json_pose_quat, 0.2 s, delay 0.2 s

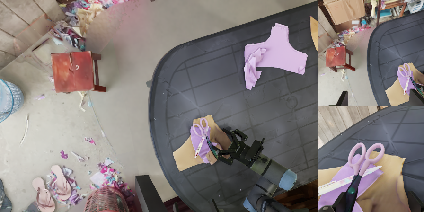R 436 97 10, 45 70 -55, 72 -65 -25, 88. L 371 361 428, 46 0 -89, 1 -100 1, 88. Camera 635 569 956, -7 -22 -97, 2 -97 22
{"right": {"position": [0.436, 0.097, 0.010], "rotation": [0.289, -0.827, -0.301, -0.377], "gripper": 0.088}, "left": {"position": [0.371, 0.361, 0.428], "rotation": [0.002, 0.972, 0.004, 0.236], "gripper": 0.088}}

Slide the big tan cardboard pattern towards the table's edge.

{"right": {"position": [0.427, 0.107, 0.009], "rotation": [0.287, -0.829, -0.301, -0.374]}}
